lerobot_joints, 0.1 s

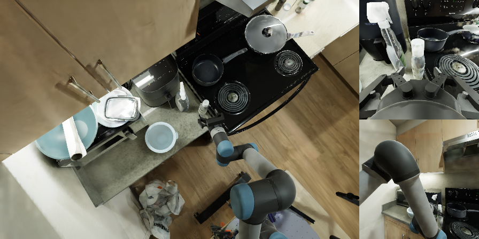R joints -209 -47 113 -210 -87 -2, 694 -214 147, 74 -35 -57, -42 -91 1, 85. Camera 592 99 1371, 14 -13 -98, -65 -76 0
{"j1.pos": -208.7, "j2.pos": -47.3, "j3.pos": 112.6, "j4.pos": -210.4, "j5.pos": -87.2, "j6.pos": -2.3, "grip.pos": 100}

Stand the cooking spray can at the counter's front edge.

{"j1.pos": -208.4, "j2.pos": -44.3, "j3.pos": 109.1, "j4.pos": -209.8, "j5.pos": -87.4, "j6.pos": -2.1, "grip.pos": 100}
